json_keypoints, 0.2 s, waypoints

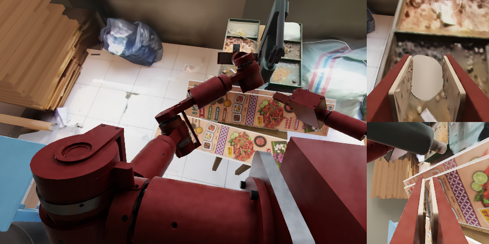R 391 26 807, 60 67 -44, -1 -54 -84, 2. L 623 175 716, 67 3 -74, 4 -100 0, 22. Camera 27 244 1387, 37 14 -92, 16 -98 -8
{"right": {"points": [319.3, -53.9, 859.7, 391.6, 32.1, 816.1, 391.3, 20.1, 797.6]}, "left": {"points": [542.7, 171.6, 805.1, 623.8, 154.5, 715.8, 622.0, 196.1, 715.9]}}

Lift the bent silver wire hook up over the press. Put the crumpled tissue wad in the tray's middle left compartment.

{"right": {"points": [325.5, -57.2, 860.3, 397.8, 27.9, 815.1, 397.4, 16.9, 798.3]}, "left": {"points": [542.5, 171.7, 814.6, 623.6, 157.6, 725.5, 622.1, 192.8, 725.6]}}
